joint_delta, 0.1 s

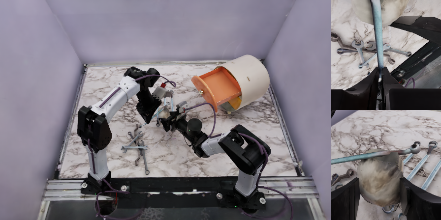R joints 46 105 37 67 0 9, 326 47 120, 69 73 -3, 71 -68 -17, 55. L joints -27 111 105 -83 16 13, 279 121 153, -11 -24 -96, -63 -73 26, 8. Camera -150 -16 954, 52 7 -85, 9 -100 -3

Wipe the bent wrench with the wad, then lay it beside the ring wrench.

R510481491500498498495 L500500499494499503492
